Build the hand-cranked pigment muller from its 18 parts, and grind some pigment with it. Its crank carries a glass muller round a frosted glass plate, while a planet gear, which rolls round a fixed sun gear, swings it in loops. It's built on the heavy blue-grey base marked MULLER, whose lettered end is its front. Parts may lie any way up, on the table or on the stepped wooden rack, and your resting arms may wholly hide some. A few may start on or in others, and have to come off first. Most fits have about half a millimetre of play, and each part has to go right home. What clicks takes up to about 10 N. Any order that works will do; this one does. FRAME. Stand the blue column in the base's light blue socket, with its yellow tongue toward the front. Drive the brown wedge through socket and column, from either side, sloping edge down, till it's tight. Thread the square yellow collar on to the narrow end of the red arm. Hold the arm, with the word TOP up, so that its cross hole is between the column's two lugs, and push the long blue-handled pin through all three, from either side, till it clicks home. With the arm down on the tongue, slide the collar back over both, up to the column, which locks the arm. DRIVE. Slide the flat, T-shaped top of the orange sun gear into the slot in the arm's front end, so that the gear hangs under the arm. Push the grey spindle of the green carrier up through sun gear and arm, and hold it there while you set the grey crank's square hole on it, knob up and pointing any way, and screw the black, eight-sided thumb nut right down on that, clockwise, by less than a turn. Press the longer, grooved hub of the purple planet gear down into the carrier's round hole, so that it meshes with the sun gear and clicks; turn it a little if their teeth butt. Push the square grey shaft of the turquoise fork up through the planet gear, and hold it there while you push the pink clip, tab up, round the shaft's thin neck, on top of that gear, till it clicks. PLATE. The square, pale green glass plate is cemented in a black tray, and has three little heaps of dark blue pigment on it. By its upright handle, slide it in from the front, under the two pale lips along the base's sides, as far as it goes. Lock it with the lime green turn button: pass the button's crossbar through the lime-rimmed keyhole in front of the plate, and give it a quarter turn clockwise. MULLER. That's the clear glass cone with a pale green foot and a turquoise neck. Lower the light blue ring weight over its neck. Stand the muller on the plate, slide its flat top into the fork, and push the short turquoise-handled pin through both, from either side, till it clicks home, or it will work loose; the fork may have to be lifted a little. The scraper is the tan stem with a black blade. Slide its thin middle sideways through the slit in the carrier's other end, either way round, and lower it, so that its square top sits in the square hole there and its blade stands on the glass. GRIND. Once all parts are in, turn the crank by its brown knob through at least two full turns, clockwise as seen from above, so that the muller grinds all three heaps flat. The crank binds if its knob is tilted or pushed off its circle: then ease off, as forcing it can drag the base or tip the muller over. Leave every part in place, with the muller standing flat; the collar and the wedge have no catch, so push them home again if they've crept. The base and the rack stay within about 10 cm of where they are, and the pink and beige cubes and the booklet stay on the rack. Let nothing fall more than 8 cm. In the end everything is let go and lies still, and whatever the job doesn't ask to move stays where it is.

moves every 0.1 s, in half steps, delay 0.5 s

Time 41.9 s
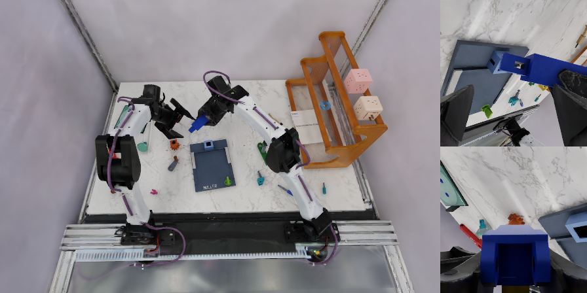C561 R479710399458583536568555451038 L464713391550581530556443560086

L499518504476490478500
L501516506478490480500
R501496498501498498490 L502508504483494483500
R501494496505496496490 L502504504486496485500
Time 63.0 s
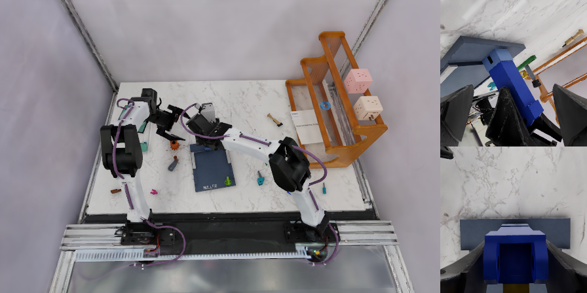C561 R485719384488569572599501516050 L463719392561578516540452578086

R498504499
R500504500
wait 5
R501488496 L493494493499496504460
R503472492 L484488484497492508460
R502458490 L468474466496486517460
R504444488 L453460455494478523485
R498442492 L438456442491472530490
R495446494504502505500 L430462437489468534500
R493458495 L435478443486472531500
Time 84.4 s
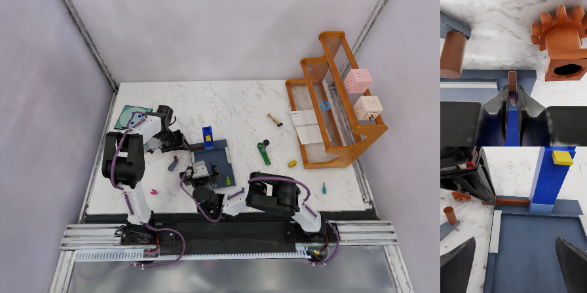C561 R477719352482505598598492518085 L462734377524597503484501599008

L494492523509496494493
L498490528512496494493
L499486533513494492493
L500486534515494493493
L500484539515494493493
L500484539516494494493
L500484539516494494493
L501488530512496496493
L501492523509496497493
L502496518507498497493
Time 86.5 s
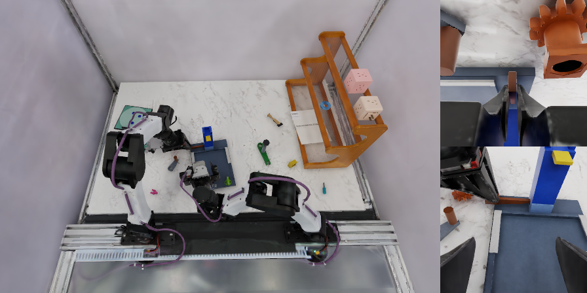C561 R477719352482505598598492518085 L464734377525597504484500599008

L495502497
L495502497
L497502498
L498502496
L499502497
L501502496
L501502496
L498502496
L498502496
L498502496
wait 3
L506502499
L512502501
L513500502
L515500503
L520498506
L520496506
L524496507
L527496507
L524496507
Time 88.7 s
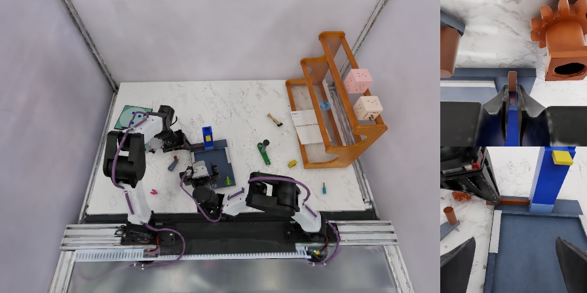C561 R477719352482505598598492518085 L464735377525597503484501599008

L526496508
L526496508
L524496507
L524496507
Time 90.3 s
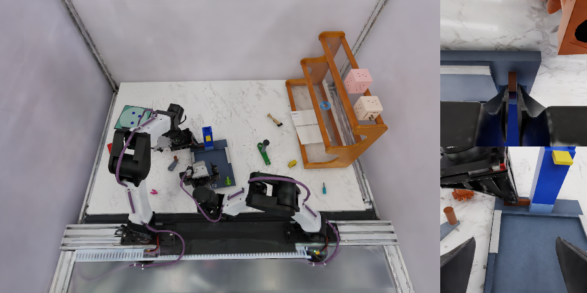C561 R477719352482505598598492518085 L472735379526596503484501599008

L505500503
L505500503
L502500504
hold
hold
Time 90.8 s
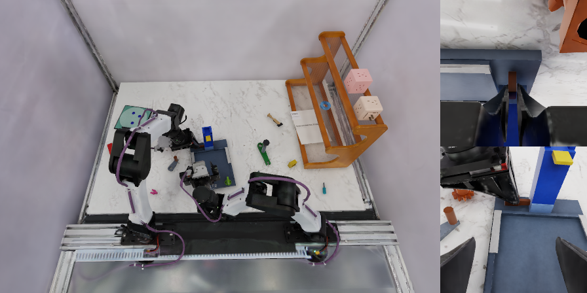C561 R477719352482505598598492518085 L473734379526597503484502599008

L512494504503502495493
L523488506505504489493
L534482507507506486493
L545476509509508480493
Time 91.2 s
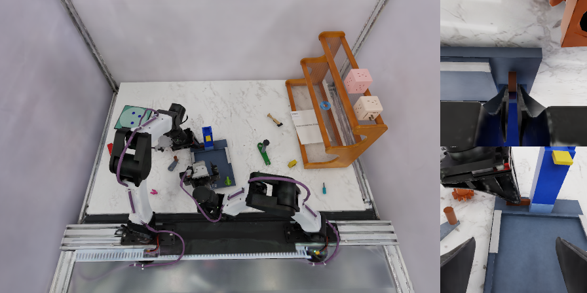C561 R477719352482505598598492518085 L473734379525597503484501599008

L555468512510508475493
L567462512512510472493
L566462514512510472493
L575458515513512468493
L582454515515514464493
L588450517516514463493
L588450517516514463493
L592446518516516460493
L597444518518516457493
L601442519519518455493
L604438519519518452493
L606438520519518452493
L604438519519518452493
L603438520519518452493
L603438520519518452493
L603438520519518452493
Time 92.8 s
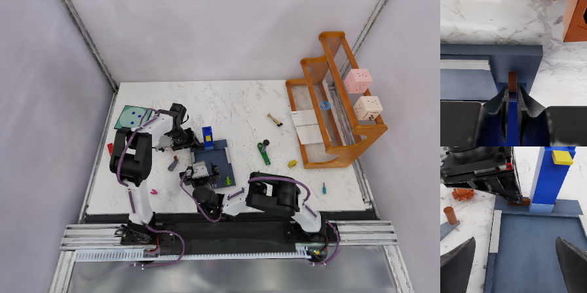C561 R477719352482505598598492518085 L474734379525597503484501599007

L603438520519518452493
L603438520519518452493
L603438520519518452493
L603438520519518452493
L606436520519518452493
L608434519520518450493
L612432522521520449493
L614430521521520449493
L616430522520520446493
L619428522520520446493
L621426523522522444493
L623424522523522443493
L623424522523522443493
L623424522523522443493
L623424522523522443493
L623424522523522443493
L623424522523522443493
L623424522523522443493
L623424522523522443493
L623424522523522443493
L623424522523522443493
L623424522523522443493
L623424522523522443493
L623424522523522443493
L623424522523522443493
L623424522523522443493
L623424522523522443493
L623424522523522443493
L623424522523522443493
L623424522523522443493
L623424522523522443493
L623424522523522443493
L623424522523522443493
L500500500500500500493
hold
L503498499
L506498499
R511498498494500498460 L503480499501502498514
R522498493491498496460 L503464499501502498514
R546496486482494490460 L494444501505508503540
R563482480476490488486 L481428499509512508540
R578474476469488488491 L466428496513518516534
R584478473466488486500 L456430494518526523513
R575498476470490484500 L456436494520526521500
R585514479467492477500 L452436496522528525500
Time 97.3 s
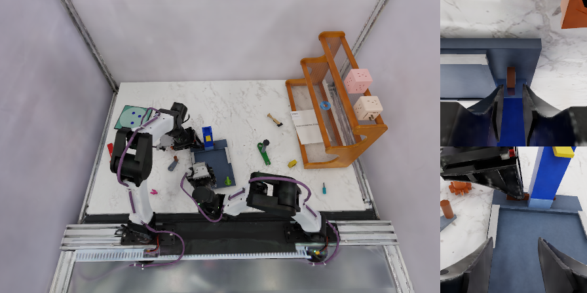C561 R480722351481509598597488520042 L476732380526596505485499599028

R592524476465492473500 L447438495523530526500
R588520478467492474500 L449444496522528525500
R592508476466492479500 L441446493523530526500
R596506474464490478500 L431446494524530529500
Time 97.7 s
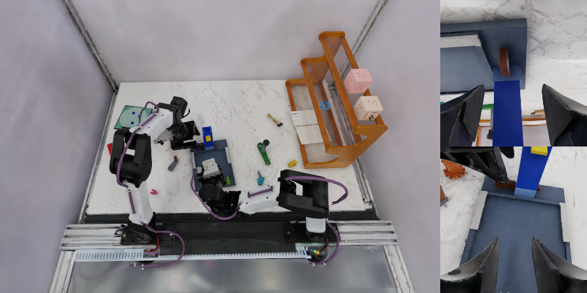C561 R489715346474522594595488529034 L473726381520598507493494600063

R590512475467492477500 L434452493522526528500
R594514473465492476500 L415464482523526530500
R595520471464490475500 L398480471520528534500
R589522474467490474500 L398490468517524531500
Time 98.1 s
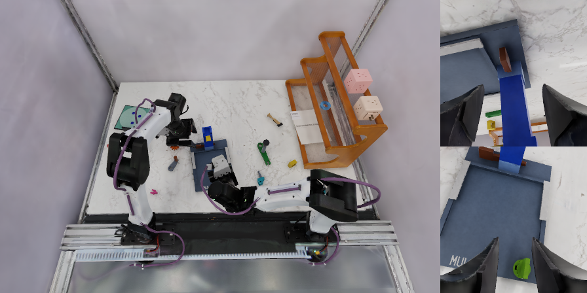C561 R500716343472538588592484536034 L469722381512599512506487599063

R590522475467490474500 L393494472518524534500
R586522474467488474500 L393496475522526535500
R583524475468488476500 L396500474520526534500
R586526477467486474500 L390498472522526535500
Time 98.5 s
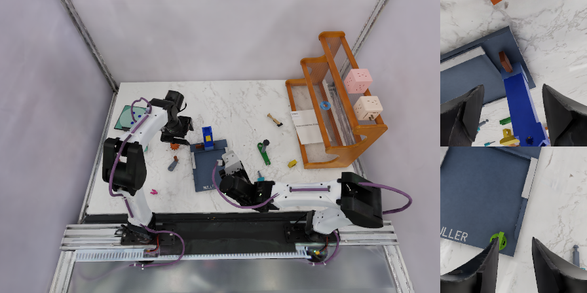C561 R511715339471553580588482544034 L463718379503598520522480596063

R585526476467484474500 L388496478524526536500
R579526477467484474500 L394498480524524536500
R580528475467482474500 L393498479523526538500
R580530473467482474500 L392498481524526539500
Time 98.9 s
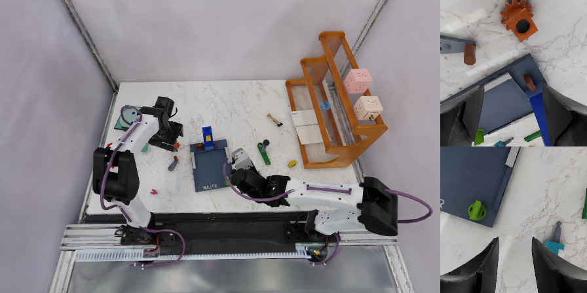C561 R522717336473567569585483549034 L450720373493597525535479591063

R576528475467482477500 L396498481523526538500
R577528473467480477500 L393498479523526538500
R577528473464480478500 L393496482523528540500
R573526473468480480500 L398498483521526539500
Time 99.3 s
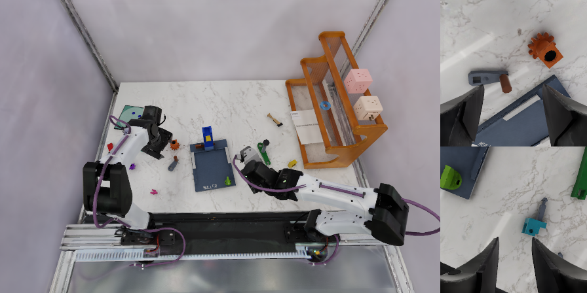C561 R532720334476579557581484556034 L437721369485593533547477585063

R573524473466480479500 L396496481521526539500
R574524471466478479500 L395496483523528540500
R571524471466480479500 L400496482523526538500
R573524473465480480500 L405494483523530538500
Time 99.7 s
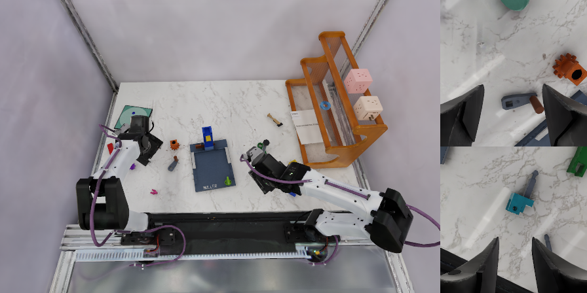C561 R542723333481588543577486562034 L425724364477588542559478578063

R571524471463478479500 L407492487524532539500
R567520474467480482500 L413492488523532538500
R560516473468480483500 L419496495524532539500
R552510478472482488500 L431496505525534537500
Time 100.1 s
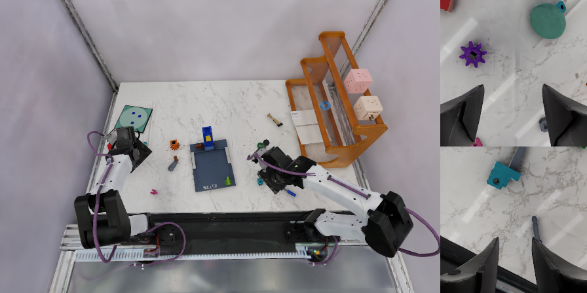C561 R552726331487595529573489568034 L410726359469581550569483571063

R545508480475484490500 L440496509527532535500
R533502484481486492500 L454490514523526530500
R525500485485488494500 L464492521522524528500
R521498488486490495500 L472494522522520525500
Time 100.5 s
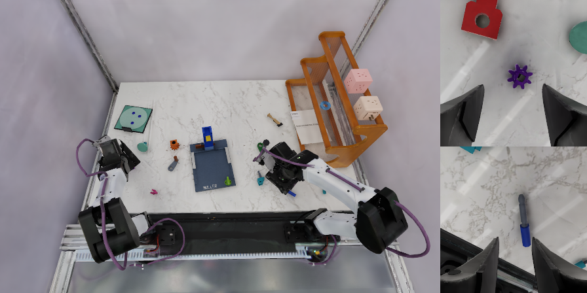C561 R562730329494599514568494573034 L398729354464574557577488563063

R520498489488494496500 L474500516520518524500
R520496489488494496500 L475498515518514523500
R517494490490494498500 L475490515518512520500
R512494489492496497500 L479494512516512519500
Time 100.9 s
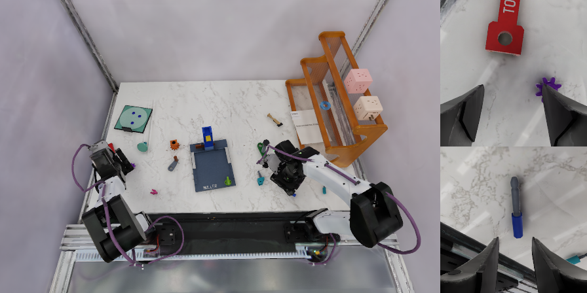C561 R567732327498600505563497577034 L391731354464566566584493553063

R508494491492498497500 L480496511516510519500
R507494493494498498500 L482496509516510519500
R507494493494498498500 L484490506514508515500
R507492493494498498500 L484482506513506514500
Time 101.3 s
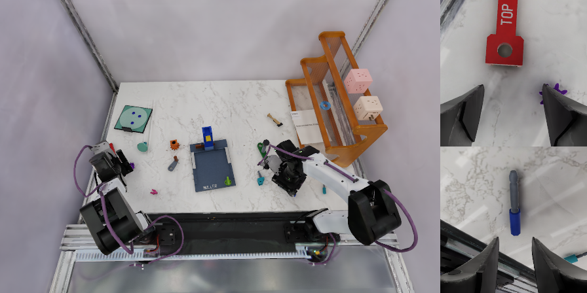C561 R569732327499600502562499579034 L390733356465560571588495548063

R505492493 L485478504513504514500
R502492497 L487482501509502511500
R499494502 L488484499508502510500
R499498502 L491488496507502507500
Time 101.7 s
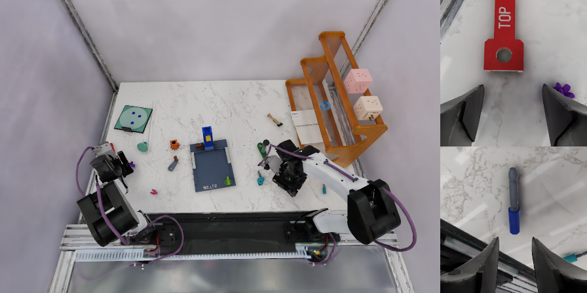C561 R569732326500600501561499579034 L389736357466558574590497544063

L492488497507502507500
L494488498505502506500
L496488502504502505500
L497488505
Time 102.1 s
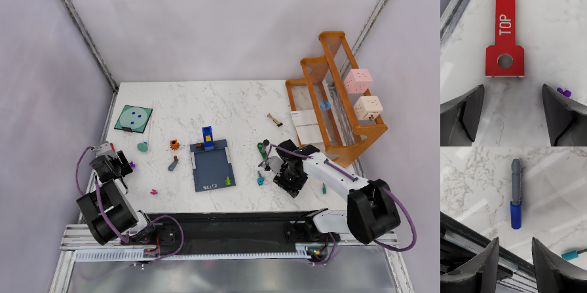C561 R570732325501600499561501580034 L388735358465555576590498543063

L499494502
hold
hold
hold
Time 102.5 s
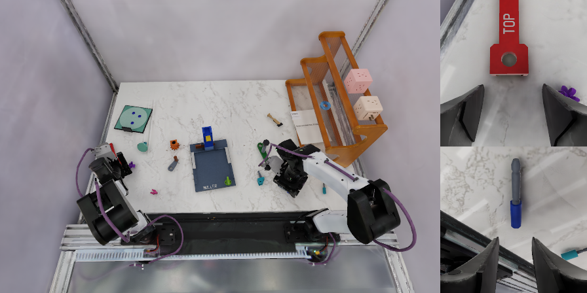C561 R570731325500600499561501580034 L387734357464553577591499542063

hold
R499510502
R499520504
R499530504
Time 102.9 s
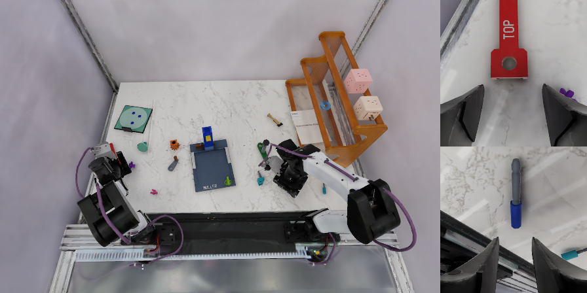C561 R570731325500600499561501580034 L387733358464551578591500542063

R499534502
R502536497
R503534495
R503528495
R503526495
R503526492
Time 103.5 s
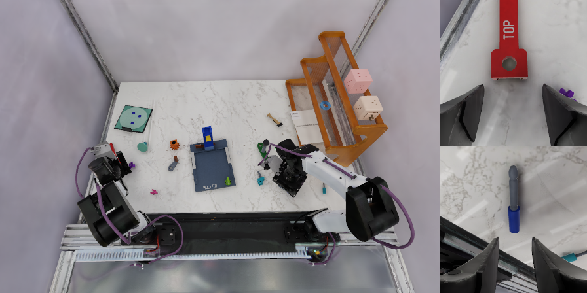C561 R569733327500600499561501579034 L387733358464551578591500542063

R504528491 L496498502
R505524489 L496498502
R504520491 L496498502
R506514492 L496498502
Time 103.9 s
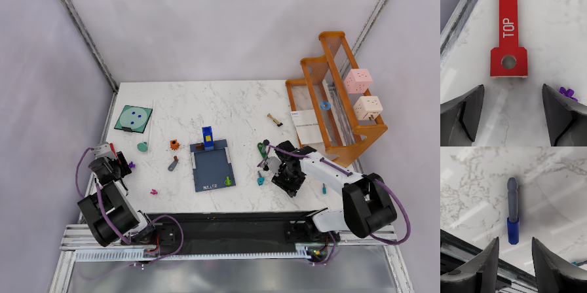C561 R569736327500600500561500579034 L387734357464552577591500542063

R504512491 L496498502
R506512487 L496498502
R506512487 L496498502
R505510489
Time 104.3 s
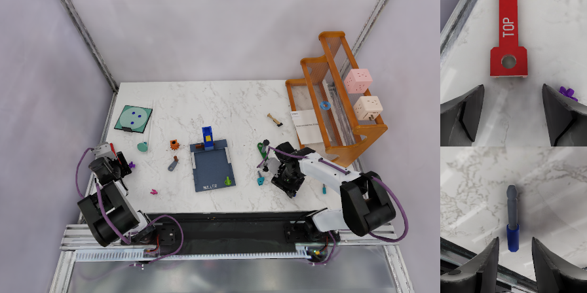C561 R569738327500600500561500579034 L387734357464552577591500542063

R503506495
hold
hold
hold
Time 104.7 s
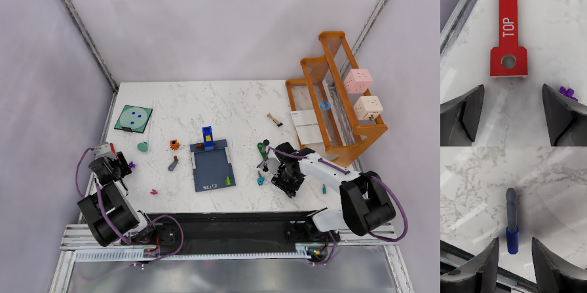C561 R569739326500600499561501579034 L387734357464552577591500542063

R501500498499500497466
R501500498499500497466
R501500498499500497479
R503500499498500499489
